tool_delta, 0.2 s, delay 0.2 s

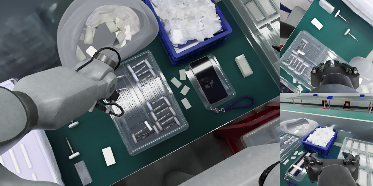R 428 928 371, -64 57 51, 62 0 78, 89. L -104 1015 197, 0 100 0, -90 0 43, 14. Camera 1144, 0 98 20, 100 0 0

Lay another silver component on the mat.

L485496516500501513501
